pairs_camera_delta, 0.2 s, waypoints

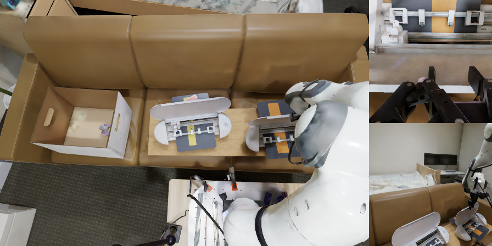R 539 -21 955, 4 23 97, -99 11 1, 50. Camera 1242, -4 -26 -96

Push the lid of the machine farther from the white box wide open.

position x=+1 y=-32 z=+25 rotation rx=-1.9 ry=+0.5 rz=+0.6 grip=+1
